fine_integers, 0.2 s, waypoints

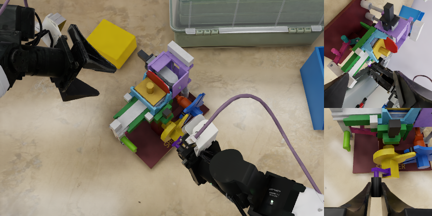R 195 -38 116, 64 62 -45, 69 -73 -2, 16. L 332 139 198, 27 -72 -65, 33 -56 76, 76. Camera 1 1 849, 38 1 -93, 0 -100 -1
19509,-3794,11576,-22168,-8664,-13508,1631,33209,13873,19805,22139,5276,1284,7591

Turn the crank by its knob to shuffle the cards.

20306,-4695,12311,-21955,-9099,-13221,0,33155,13899,19834,22058,5359,1225,7714
